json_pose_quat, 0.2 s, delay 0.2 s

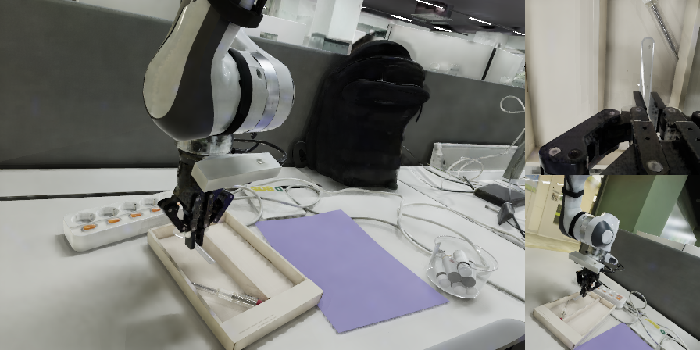R 528 158 53, -1 -1 -100, -25 97 -1, 12. Camera 69 318 382, 80 -47 -37, -44 -88 17
{"arm": {"position": [0.528, 0.158, 0.053], "rotation": [0.005, 0.128, -0.992, 0.007], "gripper": 0.012}}

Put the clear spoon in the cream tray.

{"arm": {"position": [0.535, 0.156, 0.033], "rotation": [0.001, 0.118, -0.993, 0.000], "gripper": 0.000}}
